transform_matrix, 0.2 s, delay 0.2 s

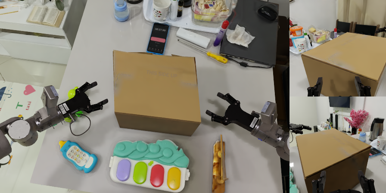R 483 -216 188, 45 88 -12, 89 -46 0, 70. L 467 178 189, 65 -75 -12, -75 -66 -1, 69. Camera 161 -24 927, 39 6 -92, 14 -99 0
right matrix: 0.055 0.889 0.455 0.483 0.112 -0.458 0.882 -0.216 0.992 0.002 -0.124 0.188; gripper: 0.070
left matrix: 0.074 -0.755 0.652 0.467 -0.101 -0.656 -0.748 0.178 0.992 -0.011 -0.125 0.189; gripper: 0.069

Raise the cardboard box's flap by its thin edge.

right matrix: 0.057 0.888 0.456 0.483 0.109 -0.460 0.881 -0.216 0.992 0.000 -0.123 0.187
left matrix: 0.077 -0.757 0.649 0.465 -0.098 -0.654 -0.750 0.175 0.992 -0.006 -0.124 0.186; gripper: 0.070
